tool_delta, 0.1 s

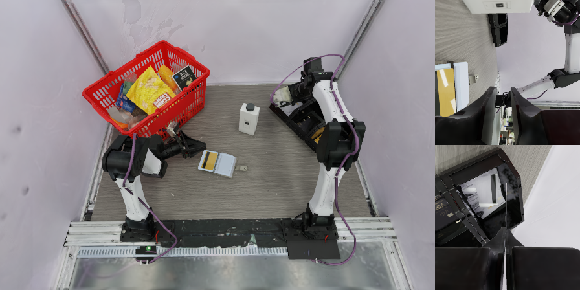R 305 786 703, -26 84 47, -32 -54 78, 0. L -90 844 490, 89 6 45, 6 -100 0, 20. Camera 952, -3 86 50, 100 3 0

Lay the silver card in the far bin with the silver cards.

R483512506506494503499 L500500500500500500501
